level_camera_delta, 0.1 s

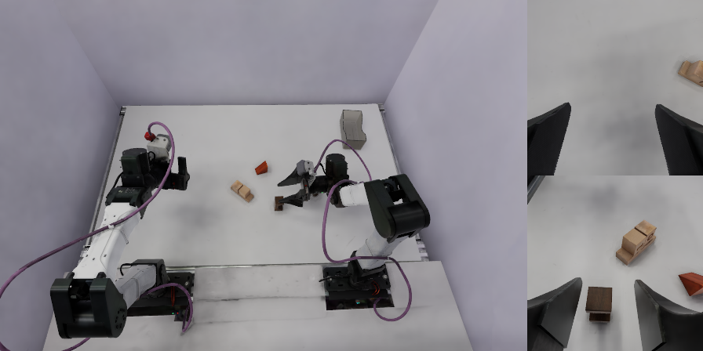R 83 849 436, -99 12 -5, -5 -5 100, 55. L -263 784 466, 22 57 79, 97 -8 -21, 91. Camera 952, 2 86 51, 100 -3 0

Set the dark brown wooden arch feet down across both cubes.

R501510495493502468501 L500500500
